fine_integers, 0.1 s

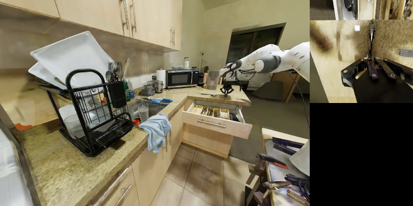R 429 -645 16, -3 -1 -100, 99 14 -4, 7. Camera 327 672 382, 63 -69 -36, -75 -66 -5
42946,-64460,1556,-20439,-23574,440,733

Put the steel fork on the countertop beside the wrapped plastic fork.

44357,-65188,2157,-20464,-23851,59,40
